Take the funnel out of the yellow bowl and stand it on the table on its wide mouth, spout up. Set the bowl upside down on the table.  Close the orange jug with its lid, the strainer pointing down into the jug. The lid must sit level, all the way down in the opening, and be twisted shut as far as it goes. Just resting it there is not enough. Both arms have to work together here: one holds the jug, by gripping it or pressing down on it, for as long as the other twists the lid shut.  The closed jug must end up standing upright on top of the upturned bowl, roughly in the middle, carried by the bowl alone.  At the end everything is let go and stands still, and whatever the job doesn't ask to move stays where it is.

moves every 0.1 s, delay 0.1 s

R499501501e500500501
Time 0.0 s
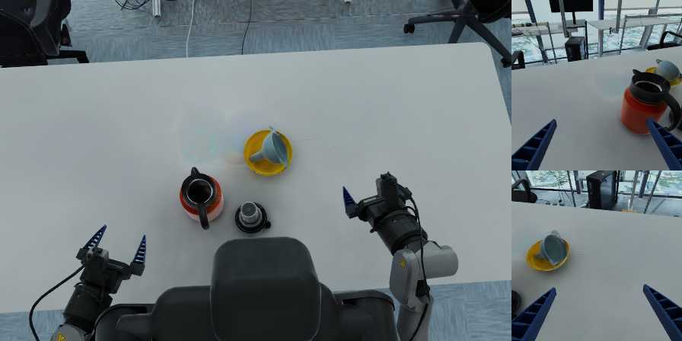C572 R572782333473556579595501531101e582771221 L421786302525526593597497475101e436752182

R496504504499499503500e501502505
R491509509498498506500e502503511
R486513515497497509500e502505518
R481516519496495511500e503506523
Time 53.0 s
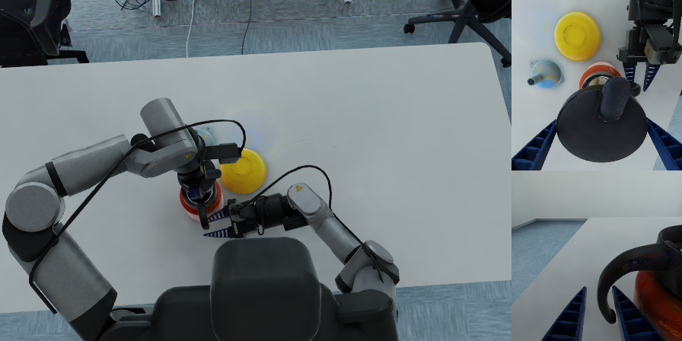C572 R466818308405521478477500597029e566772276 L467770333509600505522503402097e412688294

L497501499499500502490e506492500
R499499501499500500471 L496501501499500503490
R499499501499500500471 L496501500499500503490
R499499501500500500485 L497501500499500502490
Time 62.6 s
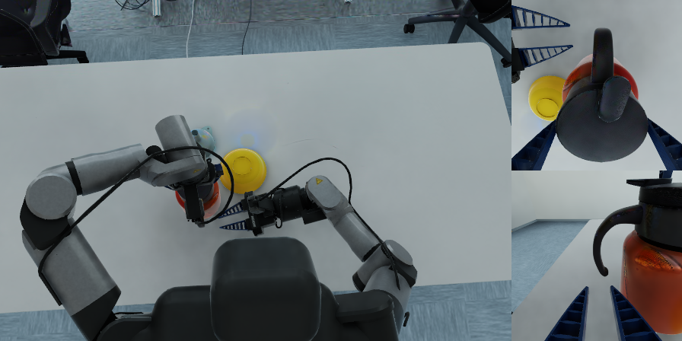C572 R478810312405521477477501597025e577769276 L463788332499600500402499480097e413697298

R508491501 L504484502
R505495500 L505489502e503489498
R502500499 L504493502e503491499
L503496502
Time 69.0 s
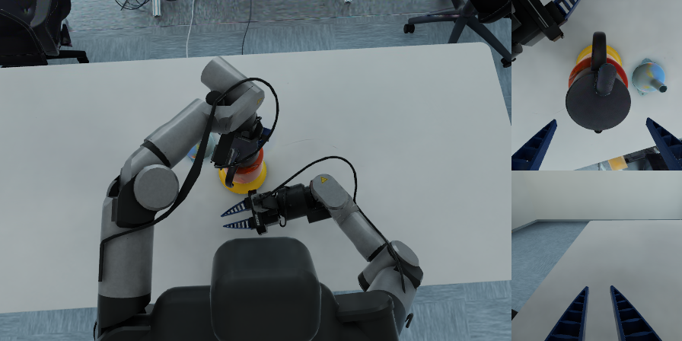C572 R480807312405521478477501597025e579768275 L493774359500600499406501534101e455697306

L502499500
L502499500
hold
hold
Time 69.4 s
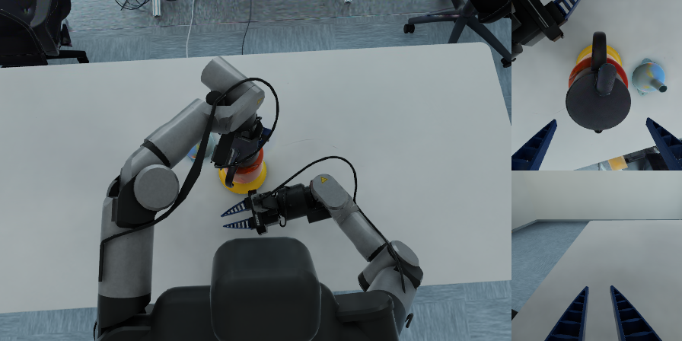C572 R480807312405521478477501597025e579768275 L493774359500600499406501534101e455697306

hold
hold
hold
hold
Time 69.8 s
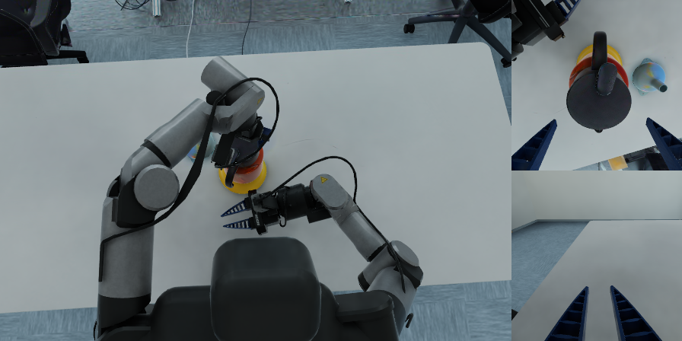C572 R480807312405521478477501597025e579768275 L493774359501600499406501534101e455697306

hold
hold
hold
hold
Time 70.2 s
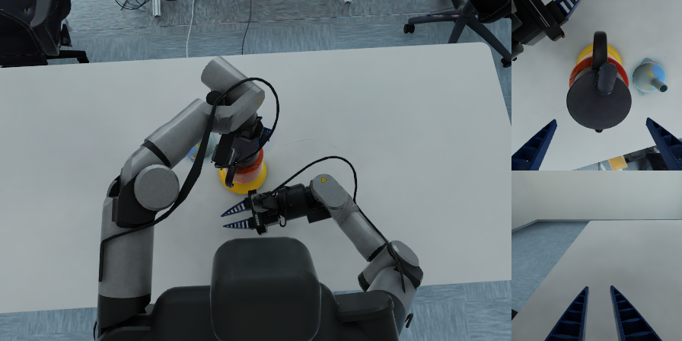C572 R480807312405521478477501597025e579768275 L493774360501600499406501534101e455697306

done
